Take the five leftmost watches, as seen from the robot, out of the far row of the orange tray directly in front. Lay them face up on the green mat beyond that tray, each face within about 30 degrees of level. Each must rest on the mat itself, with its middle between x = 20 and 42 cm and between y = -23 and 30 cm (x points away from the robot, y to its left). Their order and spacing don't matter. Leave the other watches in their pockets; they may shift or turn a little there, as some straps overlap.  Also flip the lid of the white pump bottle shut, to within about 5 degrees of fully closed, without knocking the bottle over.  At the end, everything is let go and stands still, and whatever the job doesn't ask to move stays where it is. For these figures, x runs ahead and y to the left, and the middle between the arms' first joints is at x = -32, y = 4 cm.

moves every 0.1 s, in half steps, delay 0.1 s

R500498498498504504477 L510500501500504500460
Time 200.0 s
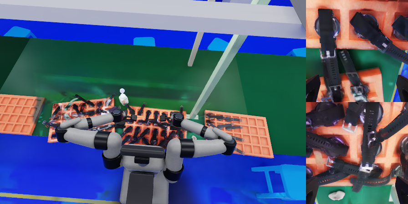C563 R546793350503600502507498600090e596705292 L452796352499600496497496400089e396706304

R506498498495512508477 L519498509502506500460
R506496496491520517488 L539500512502514500471
R511498491487526521500 L553500513502520500491
R513498489487530523500e503476480 L559498516502522500500e533500546
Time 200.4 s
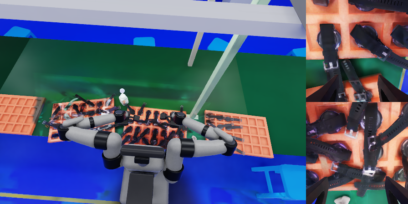C563 R545791350493600498515503599066e597705291 L458796352500600496489496401045e398708307

R513498489487530523500e501472480 L559498520504520500500e535496548
R516492495487530523500 L562494524506520500500
R514488501489530523500 L566492524506522500500
R516494497487530523500 L561498518502522500500
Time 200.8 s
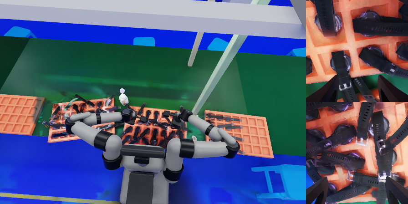C563 R544789348474596491531517593066e598701288 L470797354500600496475497403045e404710316

R515498489485530523500 L561500518502522500500
R516496493487532523500 L559498520504522500500
R516494495487532523500 L561498516502522500500
R516496495487532523500 L561498516502522500500
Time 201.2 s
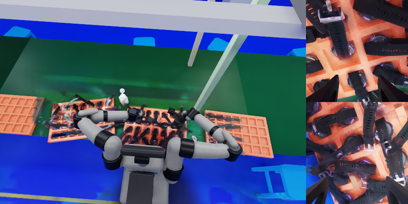C563 R544787346452587489545535582066e599699284 L485797357500600497459497409045e413713324

R516494495487530523500 L561500516502522500500
R514494495487530523500 L561500516504522500500
R514494495486530525500 L561500518504522502500
R514494495486530525500 L561498516502522502500
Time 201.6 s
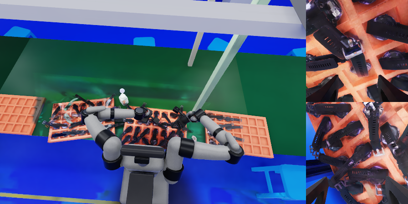C563 R545785346436576492552551568066e599698281 L497798359500600497445498416045e421715331

R514494493486530525500 L561498516502522500500
R513494491485530523500 L561498518502522500500
R513496489485530523500 L561498520504522500500
R511496487484530525500 L563496520504522498500
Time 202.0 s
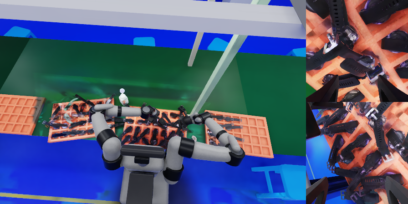C563 R545783346422563500553566552066e599697278 L509799361500600497433498426045e430718336

R513496489484530525500 L563496518502522498500
R513496491486530525500 L559498520502518500500
R513496491486532525500 L557502517504516500500
R513496489484532525500 L553508513502514500500
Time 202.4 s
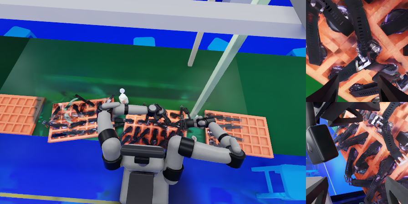C563 R546781345413549509549579537066e599696276 L520798363500600499424499435045e438719339

R513496489484530525500 L549510511502512500500
R513496491485528523500 L543512513502510500500
R513498491487526521500 L541510512502510498500
R512500493491520515500 L527506510500506498500
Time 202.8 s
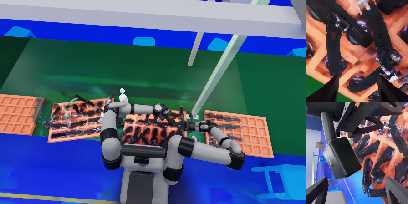C563 R546779344409534522539590520066e599695275 L529801365500600499418500442045e446722340

R512500493493516510500 L521506509500504500500
R512498495493516510500 L519504511502504500500
R512500493493514510500 L519504509502504500500
R510502493493512508500 L517502509
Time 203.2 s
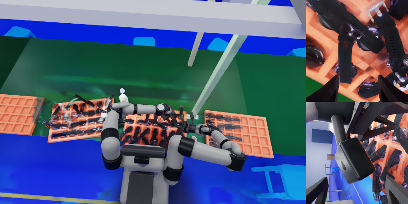C563 R546778343408527530532594512066e598695273 L534802365501600499416500445045e451724341

R512502495494510506500 L511502509500502500500
R512504495496508502500 L506502508
R510504495496508502500 L504502508502502500500
R510502495496508504500 L507502510
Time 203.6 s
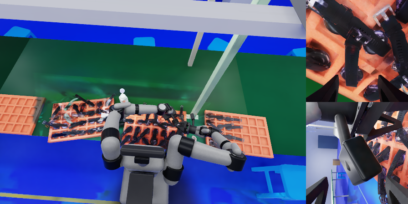C563 R547778343409524533528596508066e598695273 L537803366501600499415500447045e453725341

R510502495496508504500 L509502509
R510502495496508504500 L506502508502502500500
R510504495496506502500 L502500508
R508504496 L500498508
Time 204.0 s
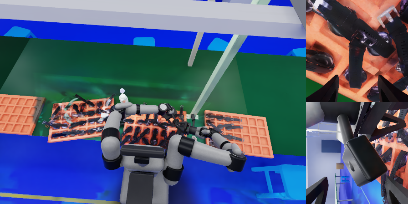C563 R547777343409522536525597506066e598695273 L538803366501600499414501449045e454725341

R508504496 L498500508
R508504496 L498498508
R508504496 L498500508
R506502498 L498498506
R504502500 L498500504
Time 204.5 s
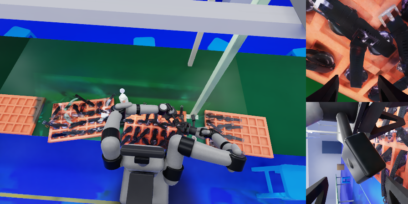C563 R547778342410522537525597505066e598695273 L538803367501600500414501448045e455725341

hold
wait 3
L500502502
L498506504500502500500
L496510506
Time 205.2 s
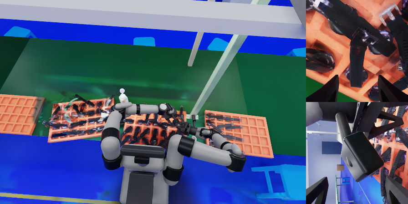C563 R548778342410522537525597505066e598694272 L538804367501600500414500449045e455725341

L498508504
L500508502498502500500
L502508502
L502510502500502500500
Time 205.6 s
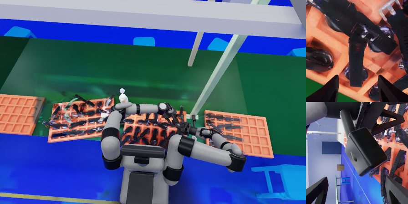C563 R548778342410522537525597505066e598694272 L537805369500600499414500450045e455726341

L502512502
L502512502500504498500
L502512502
L500512502500504500500
